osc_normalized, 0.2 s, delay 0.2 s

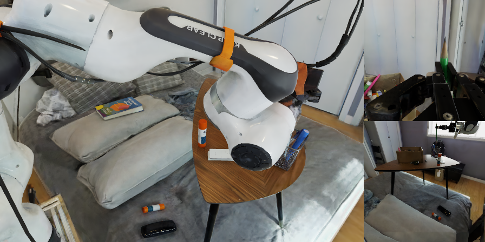R 719 -222 284, 94 35 2, 35 -94 1, 7. Camera 131 -523 575, 47 66 -58, 81 -59 -2

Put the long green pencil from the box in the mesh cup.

[-0.009, -0.028, -0.004, 0.014, -0.008, -0.020, 1.00]
